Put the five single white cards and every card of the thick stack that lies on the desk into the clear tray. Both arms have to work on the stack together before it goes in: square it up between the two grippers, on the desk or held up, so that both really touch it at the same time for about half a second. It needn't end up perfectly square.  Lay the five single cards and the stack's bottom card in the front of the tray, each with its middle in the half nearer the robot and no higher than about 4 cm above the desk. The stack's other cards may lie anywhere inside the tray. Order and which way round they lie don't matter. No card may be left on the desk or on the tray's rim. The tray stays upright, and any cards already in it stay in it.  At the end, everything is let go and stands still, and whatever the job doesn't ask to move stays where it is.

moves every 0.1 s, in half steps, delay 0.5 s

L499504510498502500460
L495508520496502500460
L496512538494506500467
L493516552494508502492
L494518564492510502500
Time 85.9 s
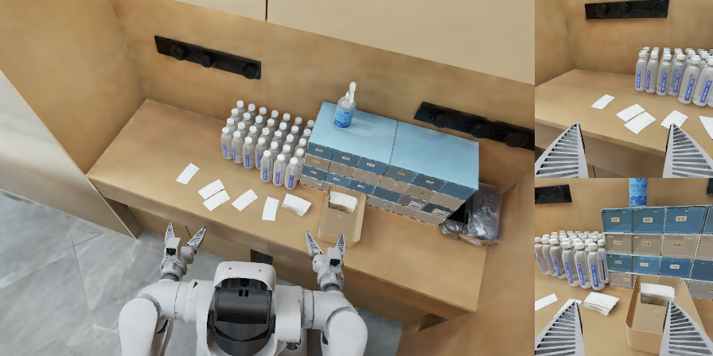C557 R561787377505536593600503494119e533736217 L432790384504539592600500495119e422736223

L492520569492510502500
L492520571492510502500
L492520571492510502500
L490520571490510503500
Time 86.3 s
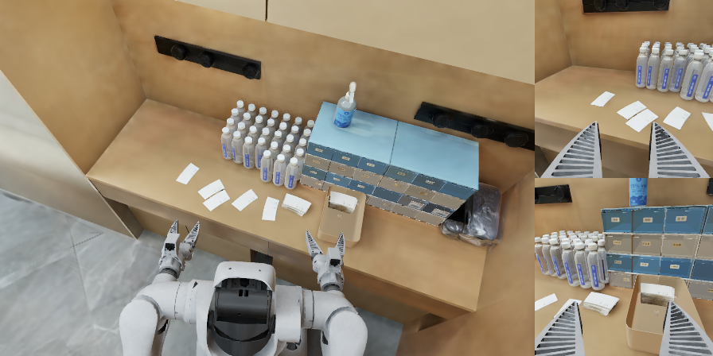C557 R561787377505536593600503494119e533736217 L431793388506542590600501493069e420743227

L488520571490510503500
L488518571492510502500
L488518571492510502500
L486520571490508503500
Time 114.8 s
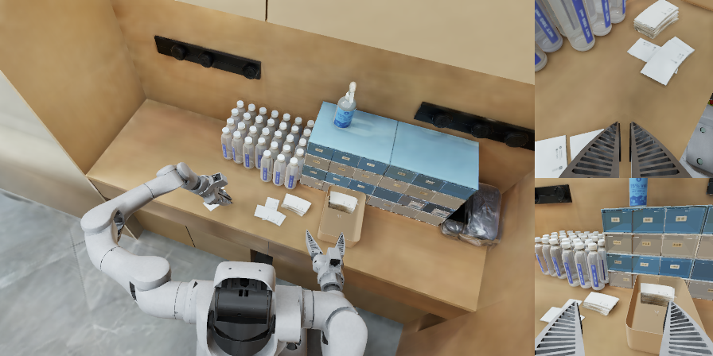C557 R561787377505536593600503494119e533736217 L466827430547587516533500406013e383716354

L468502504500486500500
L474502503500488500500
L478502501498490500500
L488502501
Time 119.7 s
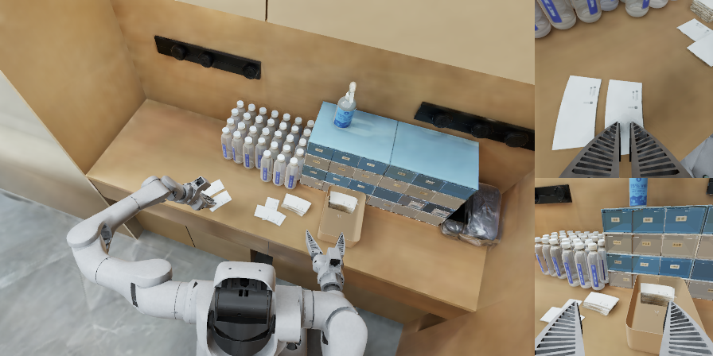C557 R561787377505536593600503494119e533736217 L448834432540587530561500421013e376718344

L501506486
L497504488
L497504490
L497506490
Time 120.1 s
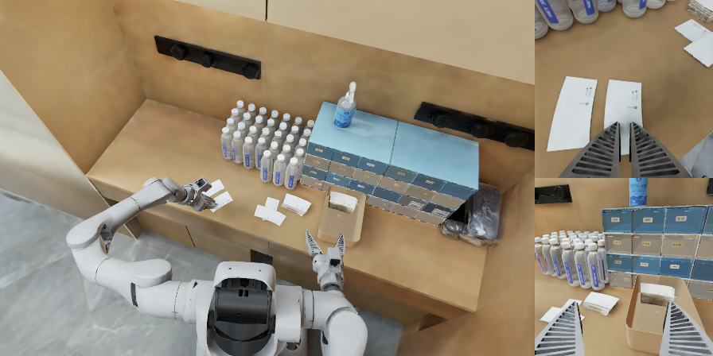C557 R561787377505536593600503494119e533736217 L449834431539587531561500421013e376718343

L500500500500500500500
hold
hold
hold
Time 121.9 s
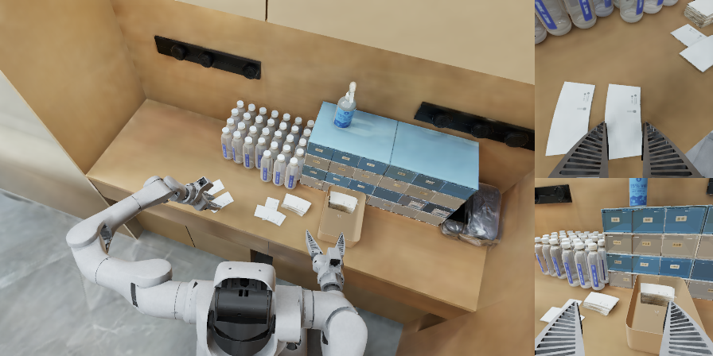C557 R561787377505536593600503494119e533736217 L452832431540587530561500420054e376718344

L505502510
L503504510
L500502508
L498500504
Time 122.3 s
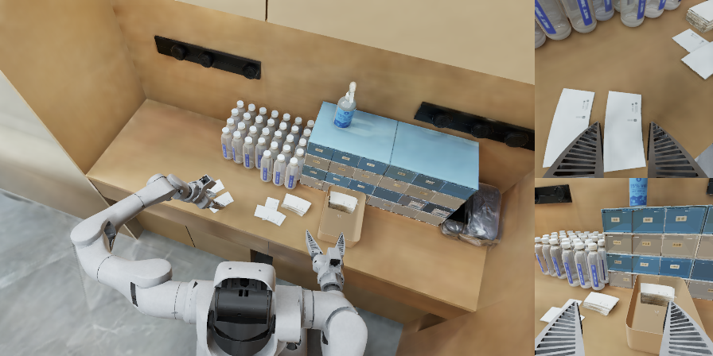C557 R561787377505536593600503494119e533736217 L454832433540586530561500421067e378719346

L496498504
L494498502
L494498502
L494498502
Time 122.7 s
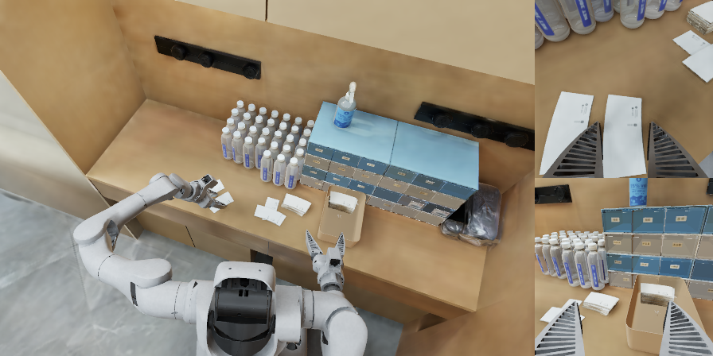C557 R561787377505536593600503494119e533736217 L455833434540586530561499421067e379720347

L496498502
hold
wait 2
L500504502
L500508502
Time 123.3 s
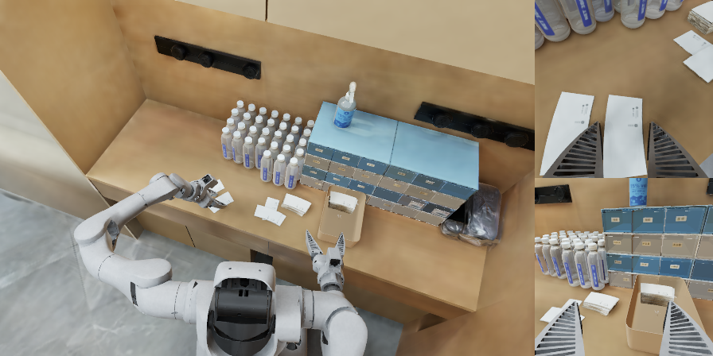C557 R561787377505536593600503494119e533736217 L455833435540587530561500421067e379720348

L502512502
L506510500
L506506500
L504504500
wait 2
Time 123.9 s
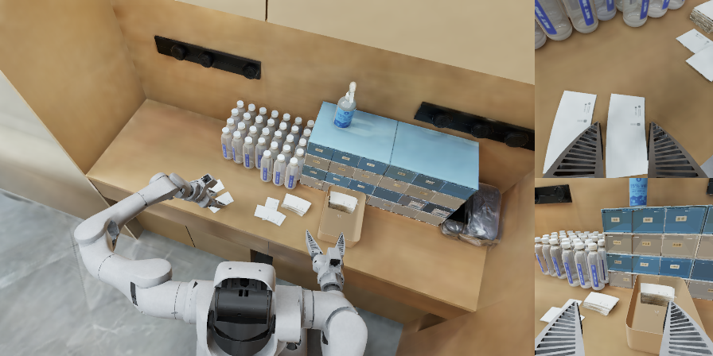C557 R561787377505536593600503494119e533736217 L455833435539587531561500421067e379720348

hold
hold
hold
hold
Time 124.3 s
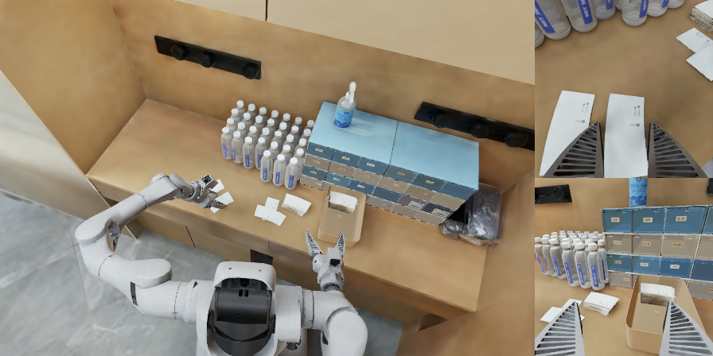C557 R561787377505536593600503494119e533736217 L455834435539587530561500421067e380720348

hold
hold
hold
hold
hold
L500502500
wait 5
L500500500500500500482
L500500500500500500482
L498498498498500500490
L498498498
L500498498
L500498496
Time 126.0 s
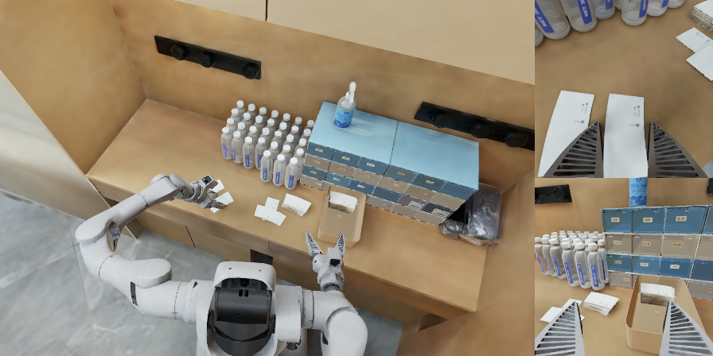C557 R561787377505536593600503494119e533736217 L455834435540587531561500421063e380721348

L500498496500502500507
L500498496
hold
hold
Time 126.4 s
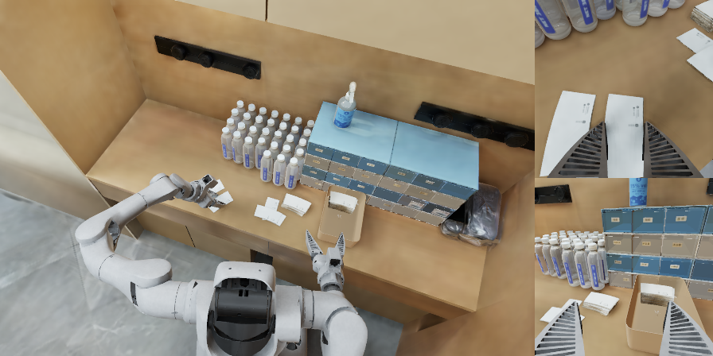C557 R561787377505536593600503494119e533736217 L455834435539587531561500421052e380720348

hold
hold
hold
hold
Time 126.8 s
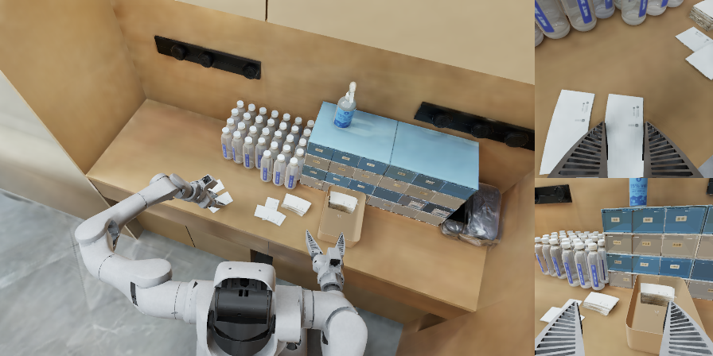C557 R561787377505536593600503494119e533736217 L455834435539587530561500421052e379720348

hold
L502490500500504500500
L502478500500508500500
L512466499500518500500
L524462497500526500500
L546472495500530500500
L562486492502530500500
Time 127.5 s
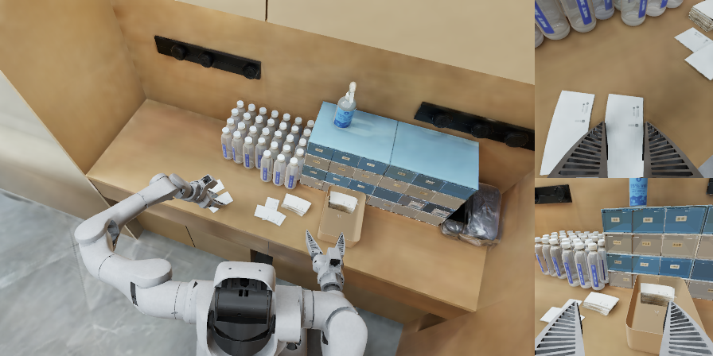C557 R561787377505536593600503494119e533736217 L455834435540587530560500420052e379720348

L571494488502528498500
L571494488500528498500
L569496488500528500500
L572494490502530500500
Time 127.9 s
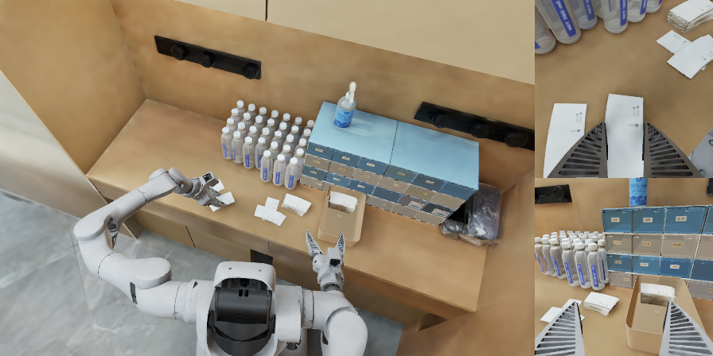C557 R561787377505536593600503494119e533736217 L458829433543587523548499412052e380718350

L571494486500530498500e538516530
L571494488500530498500e540518530
L573502480500528498500
L573502480500528498500
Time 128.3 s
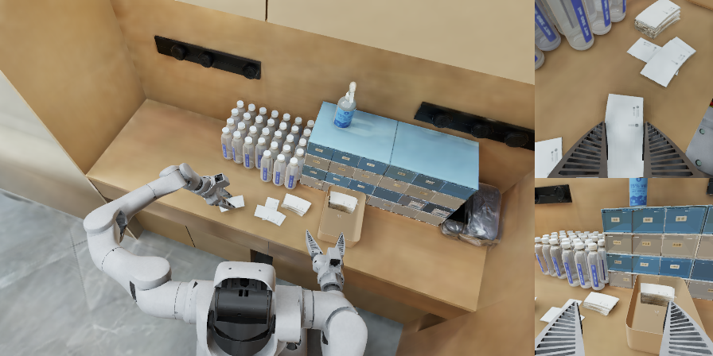C557 R561787377505536593600503494119e533736217 L471828430547587514529499404052e385718355

L571498484500530500500
L571496486500530500500
L573494488500528498500
L567494488502526498500
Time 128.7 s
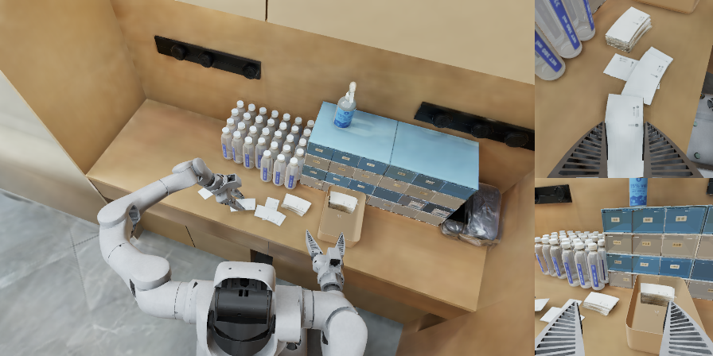C557 R561787377505536593600503494119e533736217 L483827427549587504509500400052e393720362

L548496491502518500500
L538500494500516500500
L532504494500516500500
L534504494500516498500
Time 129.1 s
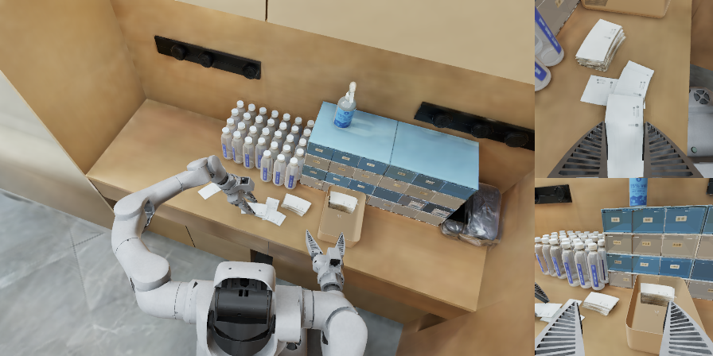C557 R561787377505536593600503494119e533736217 L496828423549587494489499401052e403721368

L528502494500512498500
L522502497500508500500
L512506499500506500500e527488510
L506510502500506500500e523488509
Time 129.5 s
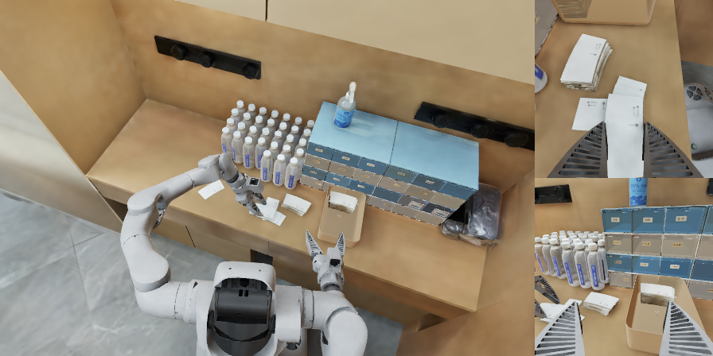C557 R561787377505536593600503494119e533736217 L505828421548587487475500403052e411721372

L507502510502506498500
L508506504
L504510500500504500500
L504512498500506500500
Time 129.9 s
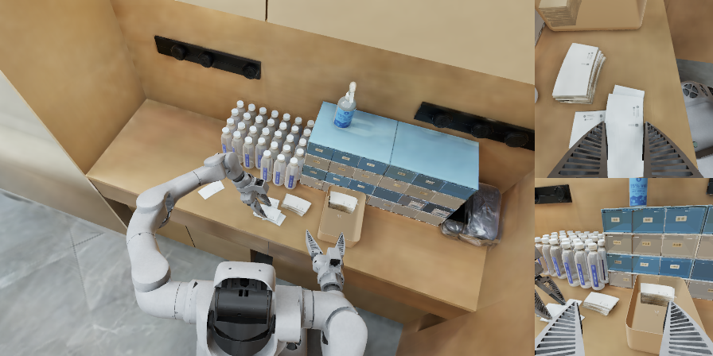C557 R561787377505536593600503494119e533736217 L509829419547587483467499405052e417721374

L504508498
L502506498e510492503
L500504498e506492504
L505494510
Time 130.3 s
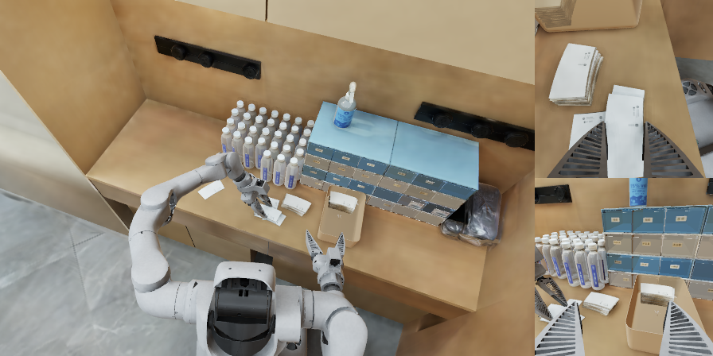C557 R561787377505536593600503494119e533736217 L510831420546587482464500407052e421720375

L506496506
L506496504
hold
hold
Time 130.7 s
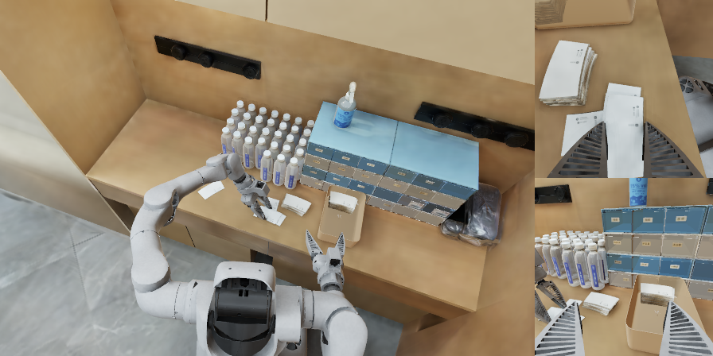C557 R561787377505536593600503494119e533736217 L509833419545587480461499408052e423720375

hold
hold
hold
L500500500500498500516
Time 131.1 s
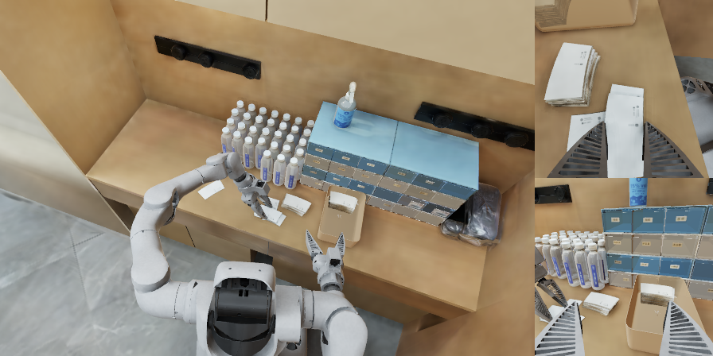C557 R561787377505536593600503494119e533736217 L510832420546587481462500408052e423720376

L500500500500500500516
L496502502500500500510
hold
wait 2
L500488498500496500500
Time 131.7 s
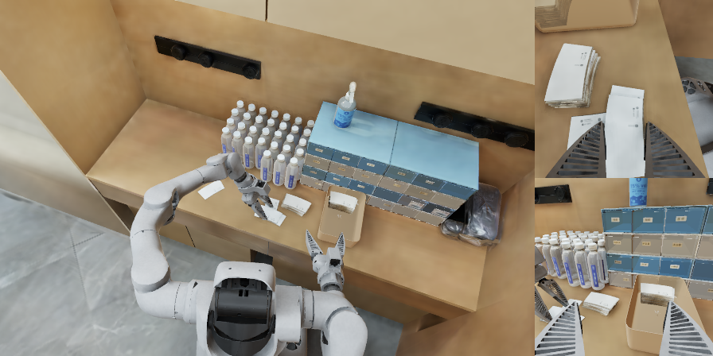C557 R561787377505536593600503494119e533736217 L511832419546587481462500407061e423720376

L498478500500490502500
L475476517500480500500
L454482529500476500500
L434494536500472502500
L432498538500472500500
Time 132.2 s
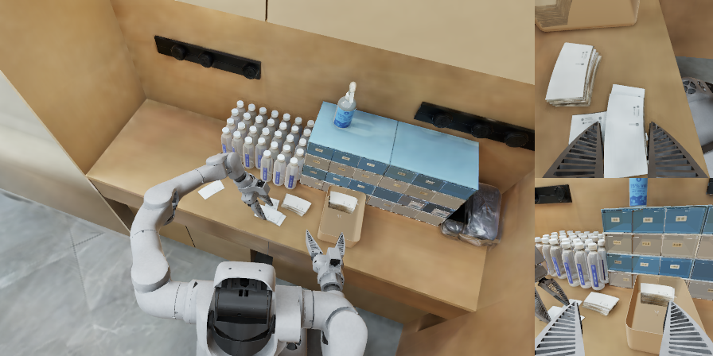C557 R561787377505536593600503494119e533736217 L510832419546587481462500407066e422720375

L428500538500472500500
L426502536500470500500
L428502534500470502500
L426504534500472502500
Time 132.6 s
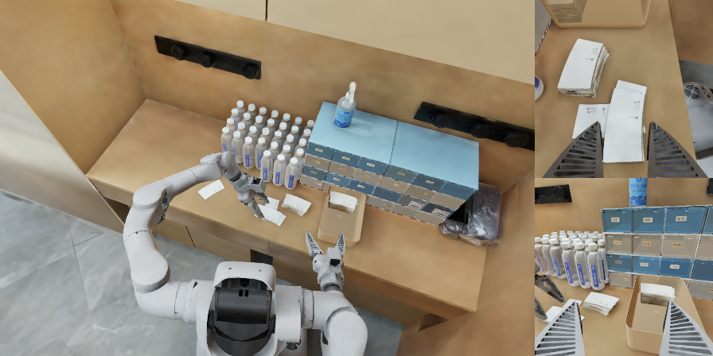C557 R561787377505536593600503494119e533736217 L505828422548587486474500404066e414718374

L428504534500472500500
L426504534500472500500
L426504532500472502500
L426504534500470502500
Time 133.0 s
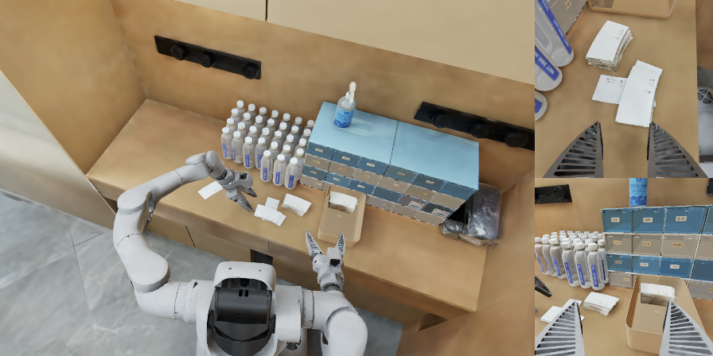C557 R561787377505536593600503494119e533736217 L492827429550587496492500400066e404717370

L428504532498470500500
L426504532498472500500e471512476
L424504534500472502500e473512476
L421516525498472502500
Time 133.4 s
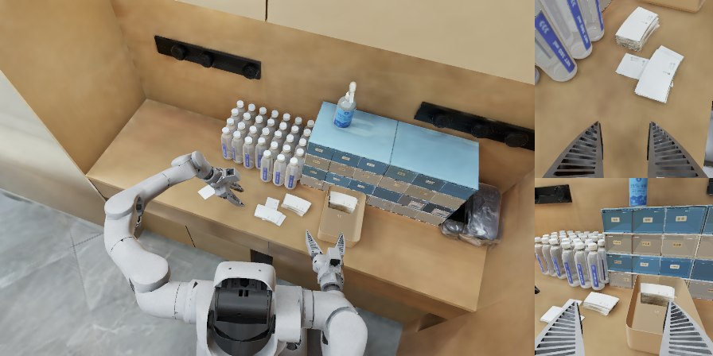C557 R561787377505536593600503494119e533736217 L479828436550587505510500401066e397716365

L425510526498472500500
L432506530498474500500
L449506519498482502500
L459506514500484502500
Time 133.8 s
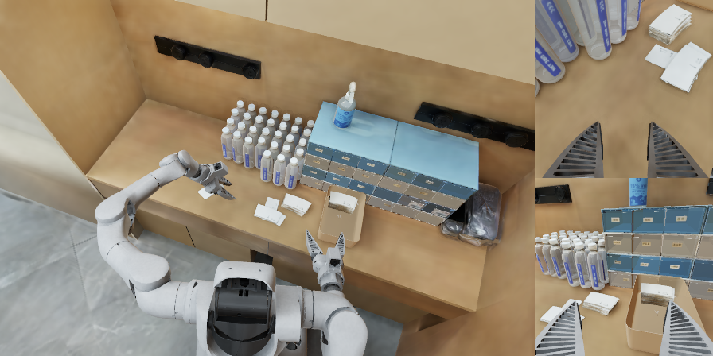C557 R561787377505536593600503494119e533736217 L466826443548586515529501404066e391716361

L461506516500484500500
L465508512498484500500
L469508512500486502500
L475508509500490502500
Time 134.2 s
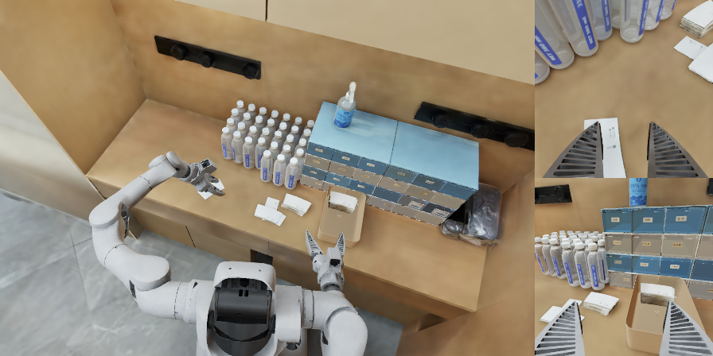C557 R561787377505536593600503494119e533736217 L454828449545586522544500410066e388717358

L484512503498492500500
L488512503498492500500
L494514500500494500500
L494514500500494500500
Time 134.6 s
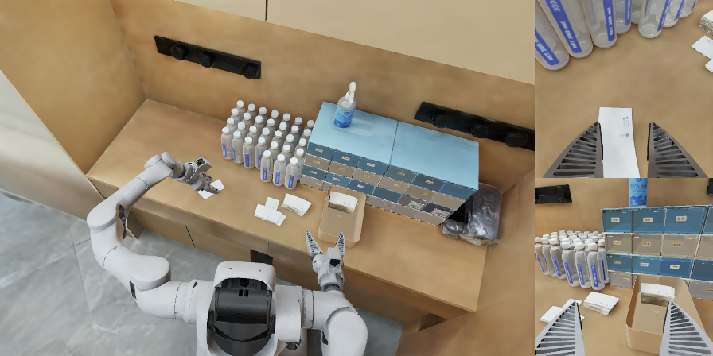C557 R561787377505536593600503494119e533736217 L448828452543586526553500415066e386717357

L496514500500494500500
L496512500
L496510498498496502500
L498506500
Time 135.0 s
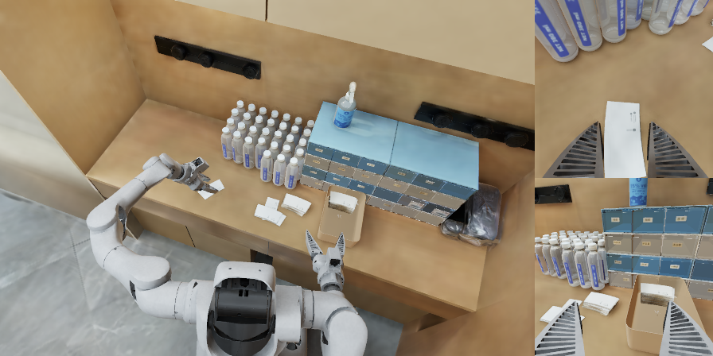C557 R561787377505536593600503494119e533736217 L445830453541587528557500418066e386718356

Le500510496
Le498508494
L497510490
L498506494
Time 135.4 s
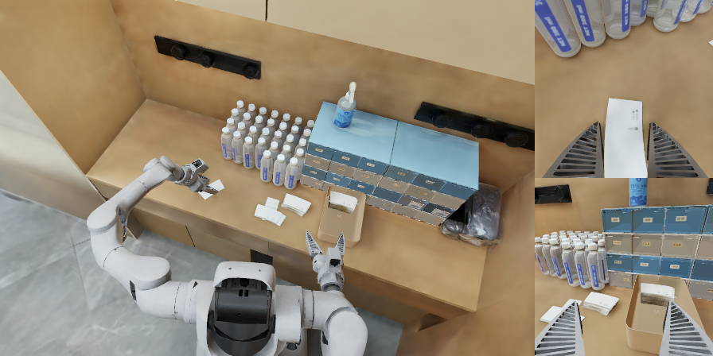C557 R561787377505536593600503494119e533736217 L444832453540587529559500419066e386719356

L498498502
hold
hold
hold
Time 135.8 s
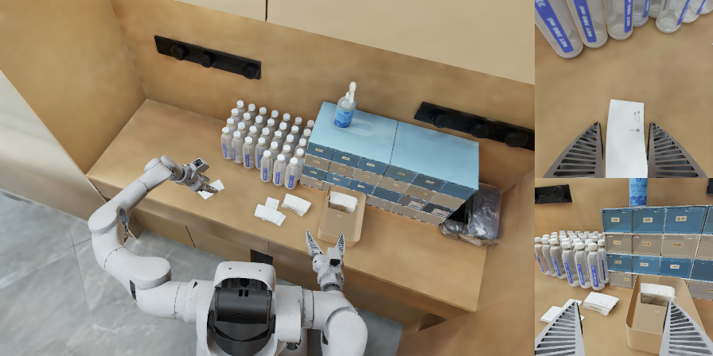C557 R561787377505536593600503494119e533736217 L445832453540587530560500420066e386720356

hold
hold
hold
L498504500
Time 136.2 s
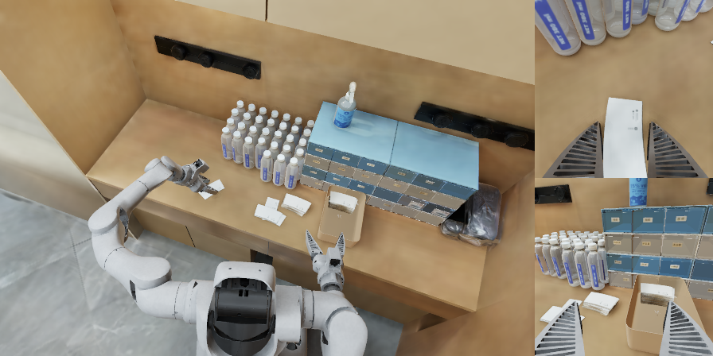C557 R561787377505536593600503494119e533736217 L445832453540587529560499420066e386720356

L496506500
L496510500
L498510502
L500506500
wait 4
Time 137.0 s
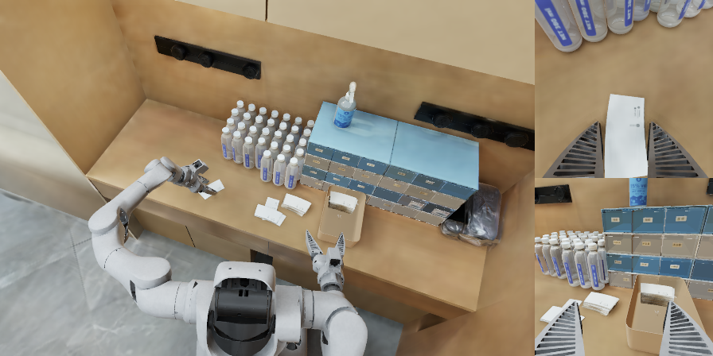C557 R561787377505536593600503494119e533736217 L443834453539587529560500420066e386721356

hold
hold
hold
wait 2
L500502500
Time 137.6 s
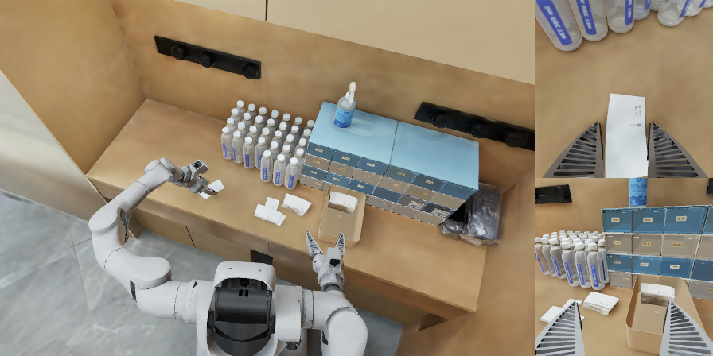C557 R561787377505536593600503494119e533736217 L443834453539587530560500420066e386721356

hold
hold
hold
hold
L502500500500500500482
L502500500500500500482
L502500500500500498491
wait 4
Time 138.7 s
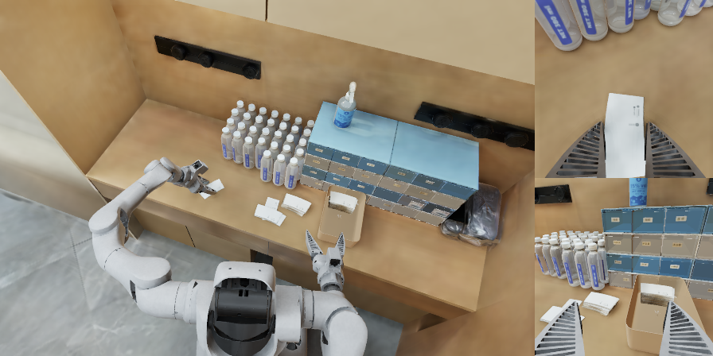C557 R561787377505536593600503494119e533736217 L443834453539587530560500420055e386721356

R498502502498498498500 L502490498500504500500
R494504504496496498500 L502478498500508500500
R491508511494494496500 L510462497502516500500
R487510515492492494500 L522450495502522500500
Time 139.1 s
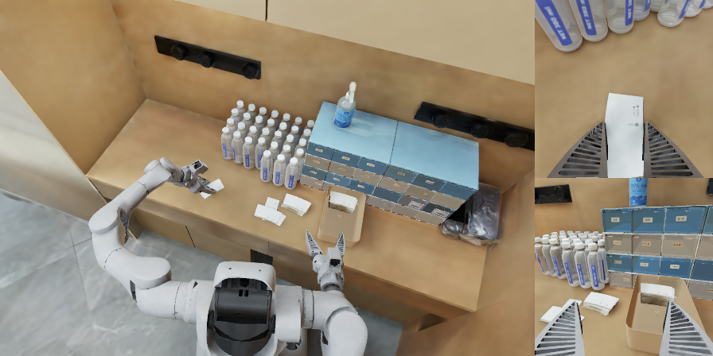C557 R561787377505536593600503494119e533737218 L443834453540587530560500420052e386721356

R485512517490488493500 L541464486502526500500
R485512519487488491500 L555478483502524500500
R483512521487488491500 L567490476502524500500
R483510523487488491500 L569492474502526500500
R483510523487488491500 L570494472502526500500
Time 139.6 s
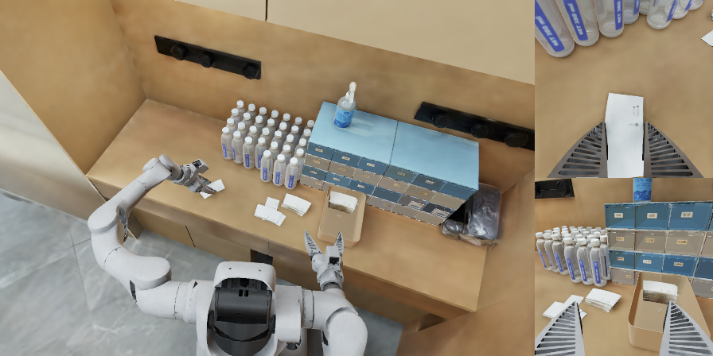C557 R560789378503540592600502496119e535740219 L445831451542587525553499415052e386719356

R485508523489488491500 L571492474502524500500
R485508523489486491500 L569492474502524498500e519514513
R487508523487486491500e559574581 L569492474502526498500e521516513
R485506523488488493500 L570502466500526500500
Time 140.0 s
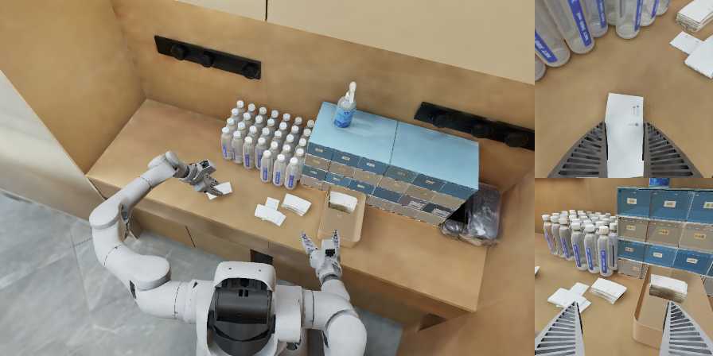C557 R556793381498548587600497505119e541750224 L455828446546587518539499408052e388718358

R483506525490488493500 L568500468500524500500
R479508525490488493500 L567496472500524500500
R477512521494486492500 L567494474502524500500
R489506515492492494500 L543492487502514498500
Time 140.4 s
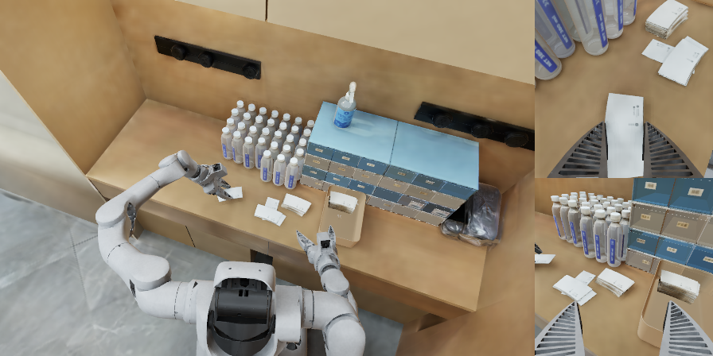C557 R553797384493557582599492514119e550763235 L468827440548587511522500403052e392719361

R489510513488492495500e656490599 L541494486502514498500
R493514516483492491500e678482640 L551496479500520500500
R493516518479488485500e688468661 L567496472500524500500
R497516520475486483500e676458676 L569492476502524500500
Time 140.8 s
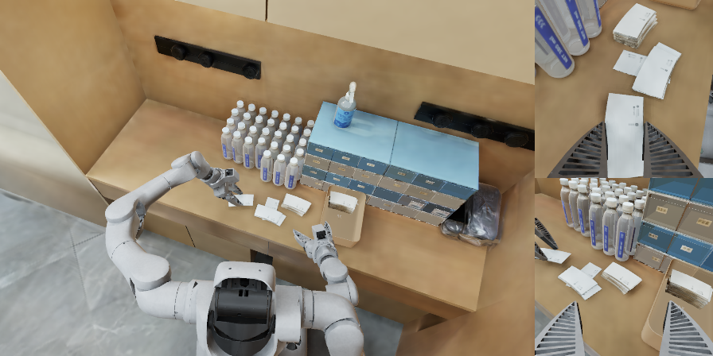C557 R549799388489563577597489523119e560774251 L481828433549587502506499400052e397721364

R503514524475486481500e669444683 L567494474502524500500
R510510527475486479500e656428673 L561494476502522498500
R519508523479490481500e632422641 L543494485502516498500
R530504526483492483500e609418616 L533498490502514500500
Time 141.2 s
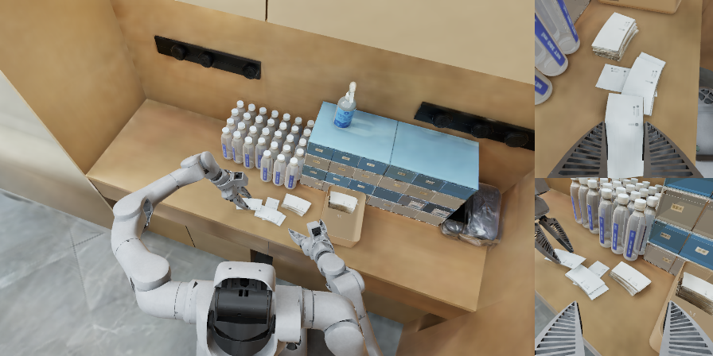C557 R544801390485566574595489528119e573775260 L490828428549587496493499400052e402721368

R528500528491496484500e577428582 L531500490502514500500
R511498523495496490500 L531500490500512500500
R501498516498496496500 L524500493500510500500e529486512
R501498514498498498500e531458524 L520500497502508500500e525484511
